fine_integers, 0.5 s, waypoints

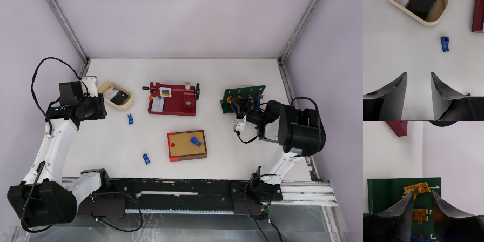R 371 -240 105, 53 84 -15, 23 2 97, 24. L 274 331 176, 67 0 -74, 0 -100 0, 35. Camera -147 -22 874, 48 2 -88, 2 -100 -1
37077,-23966,10488,8099,20564,18710,2385,27354,33141,17602,-29325,22,-11242,3528

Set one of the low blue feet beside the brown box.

34015,-25380,11225,8692,20115,18436,2314,27350,33128,17601,-29330,23,-11242,3570
